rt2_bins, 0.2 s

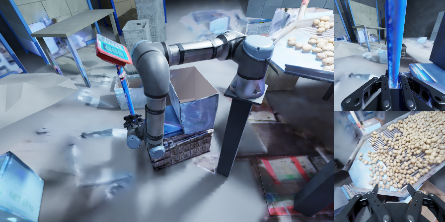R 379 -299 419, 47 1 -88, 4 -100 1, 88. L -198 876 -304, 68 67 -32, 70 -71 0, 29. Camera -751 167 503, 60 45 -66, 54 -84 -8

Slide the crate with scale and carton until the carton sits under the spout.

0 128 128 128 128 128 128 0 135 130 128 128 127 125 254
